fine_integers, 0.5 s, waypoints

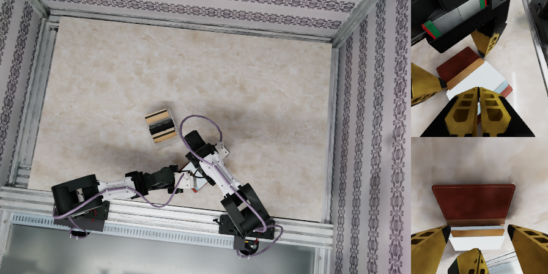R 194 -128 25, -7 2 -100, -65 -76 3, 92. L 154 -84 31, 23 -75 -62, -97 -18 -14, 0. Camera 55 -150 1451, 18 2 -98, 11 -99 0
19412,-12750,2532,29419,-10860,-1123,9196,15424,-8366,3061,18507,-16461,10296,0

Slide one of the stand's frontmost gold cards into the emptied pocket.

20122,-13028,5338,29417,-10822,-870,9300,15448,-7890,2545,18739,-16599,10059,0
